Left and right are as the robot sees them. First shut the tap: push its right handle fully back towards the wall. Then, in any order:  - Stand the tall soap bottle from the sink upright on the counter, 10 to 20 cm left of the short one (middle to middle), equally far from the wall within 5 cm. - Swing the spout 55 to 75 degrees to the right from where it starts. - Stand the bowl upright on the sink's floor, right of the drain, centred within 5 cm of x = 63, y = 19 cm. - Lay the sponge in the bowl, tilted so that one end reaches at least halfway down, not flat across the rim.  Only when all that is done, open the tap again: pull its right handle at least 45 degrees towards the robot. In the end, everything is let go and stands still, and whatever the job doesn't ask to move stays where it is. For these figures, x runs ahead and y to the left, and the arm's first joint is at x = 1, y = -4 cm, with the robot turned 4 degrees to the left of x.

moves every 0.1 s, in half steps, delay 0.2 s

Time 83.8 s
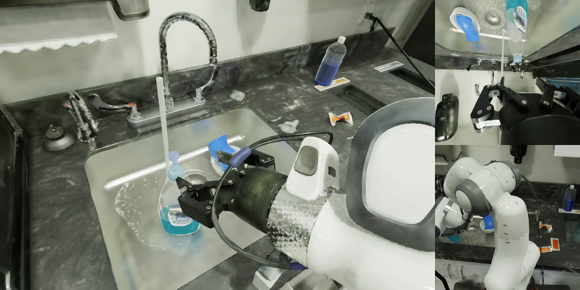C545 R496578313436541565429500429076e617468277

R456586539
R451586543
R448570546
R448554546
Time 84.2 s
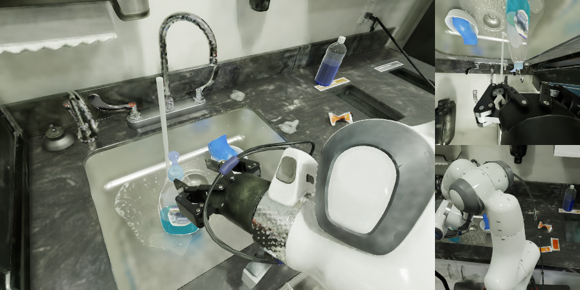C545 R493586317435541565430501429070e610471277

R456534539
R465520531
R477512520
R487508510
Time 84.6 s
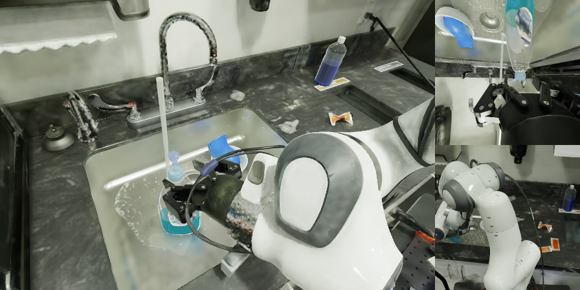C545 R487594323436540565429502429070e600476279

R493506505
R498506503
R499506504
R499506504
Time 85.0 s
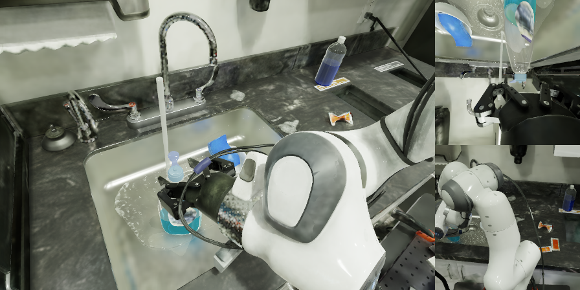C545 R484594324436539566429502430070e598478279

R500506503
R499504502
R497504498
R498502496
R498502496
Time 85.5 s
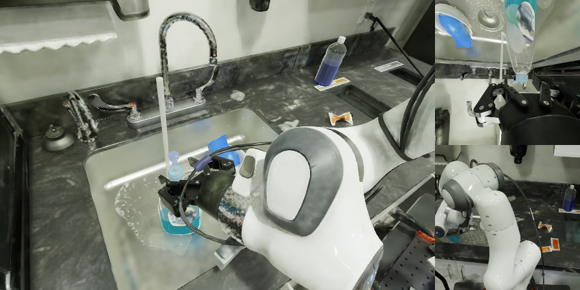C545 R485595325436541565429501430070e598478280

hold
hold
hold
hold
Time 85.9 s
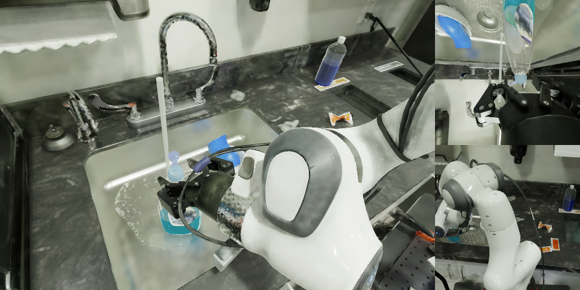C545 R484595324436541565429500429070e598478280

R502498501500500500460
R500498500500500500460
R500498500500500500460
R501498498500500500460
R501498498500500500460
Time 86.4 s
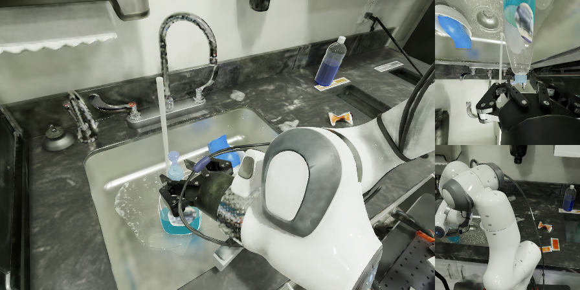C545 R484595325436541565429500429053e598478280

R501498498500500500461
R504480501500500500469
R506460502500500500470
R517418511500502500470
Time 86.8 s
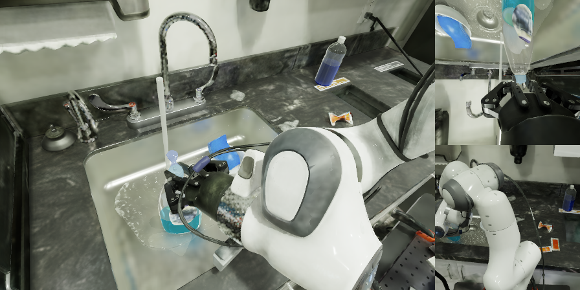C545 R484595325436541565429500429031e598478280

R527376521
R555346546503512500490
R585334567504520498490
R616342589504530498490
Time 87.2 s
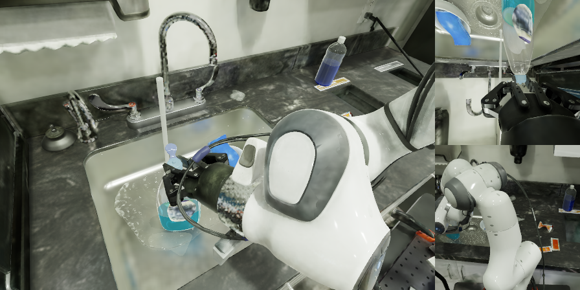C545 R484586327436541565429498430031e604474281

R635354600502534497490
R646370605501536496490
R649382608501536496490
R650398614502536494490
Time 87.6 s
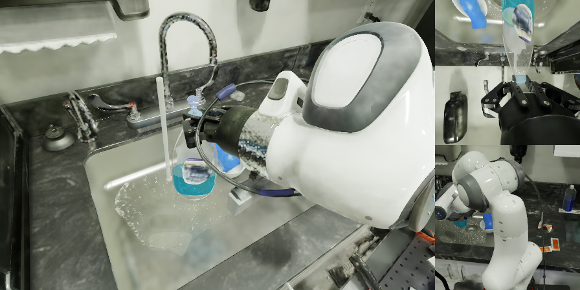C545 R495567340445540573420498440031e619468281

R649412618502536494490
R647434627502536494490
R645450630502536494490
R641472635502534494490
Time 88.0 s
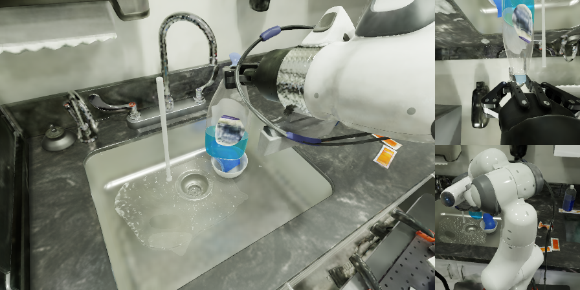C545 R513553359459540582411498455031e633464281

R637486634501534493490
R633494636501532493490
R625498635501530493490
R618498637502528494490
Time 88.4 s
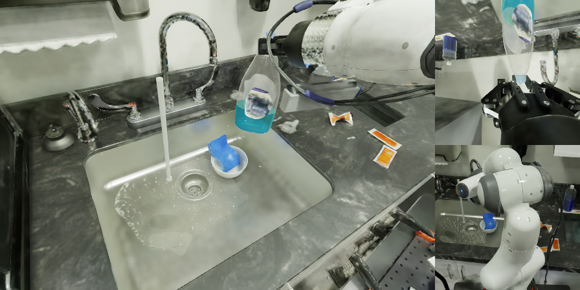C545 R532550381474540588404499472031e639464282

R610498641502526494490
R604500646502524494490
R599500649502524494490
R596502653502524494490
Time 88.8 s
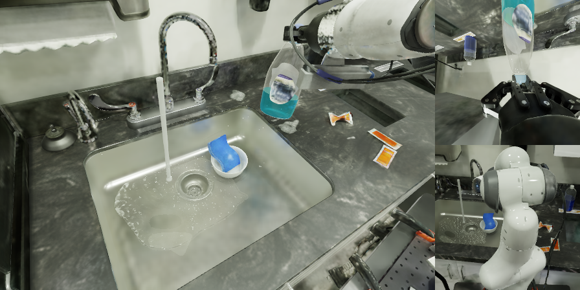C545 R555551404491541591401500490031e639464286

R594502656502524494490
R587502651504524495490
R582500644504522495490
R562508621502518497490
